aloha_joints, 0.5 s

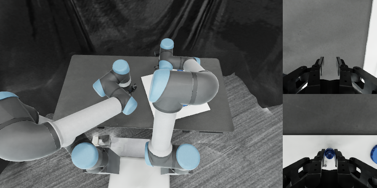R joints -185 -65 104 -129 -90 -21, 593 -170 55, 0 0 -100, 27 -96 0, 20. L joints -225 -96 127 -121 -90 -61, 372 71 138, 0 0 -100, 28 -96 0, 27. Camera -92 -42 1046, 46 2 -89, 1 -100 -2
[-3.924, -1.682, 2.220, -2.112, -1.564, -1.066, 0.31, -3.232, -1.136, 1.820, -2.257, -1.572, -0.368, 0.23]

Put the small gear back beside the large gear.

[-3.924, -1.682, 2.220, -2.112, -1.564, -1.066, 0.32, -3.349, -1.166, 1.880, -2.289, -1.572, -0.486, 0.00]
